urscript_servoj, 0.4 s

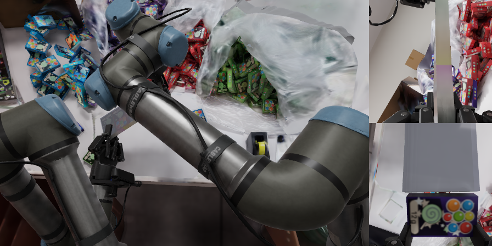R joints -43 -123 -62 -99 83 -59, 569 66 217, -7 -24 -97, 95 27 -13, 71. L joints -65 -156 -144 125 59 58, 489 237 132, 99 -12 9, 1 -49 -87, 23. Camera 81 22 1023, 43 -1 -90, -2 -100 0
servoj([-0.7499, -2.1541, -1.0776, -1.7282, 1.4472, -1.0310]) # right
rq_move(49) # right
servoj([-1.1282, -2.7199, -2.5049, 2.1848, 1.0320, 1.0082]) # left
rq_move(187) # left

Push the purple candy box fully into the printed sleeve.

servoj([-0.7132, -2.1969, -1.0202, -1.8036, 1.3858, -0.9873]) # right
rq_move(255) # left
